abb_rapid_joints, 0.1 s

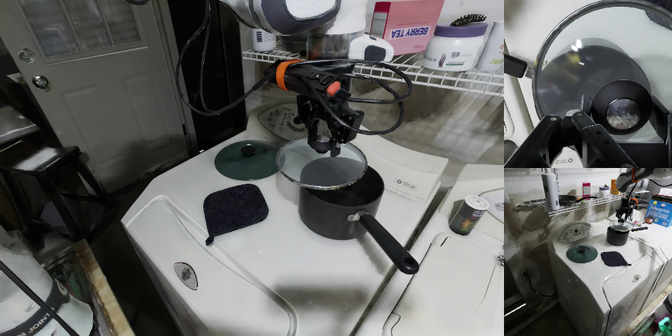R joints -8 9 -14 -105 2 115 -14, 571 -222 215, 2 0 -100, 14 99 1, 55. Camera 162 -469 500, 53 62 -58, 73 -68 -6
MoveAbsJ [-8.2,9.1,-14.1,-104.5,2.2,115.4,-13.9], vmax, fine, tool0;
g_MoveTo 55.4;

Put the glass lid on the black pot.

MoveAbsJ [-9.6,16.3,-14.4,-95.2,3.3,111.7,-15.6], vmax, fine, tool0;
g_MoveTo 15.2;
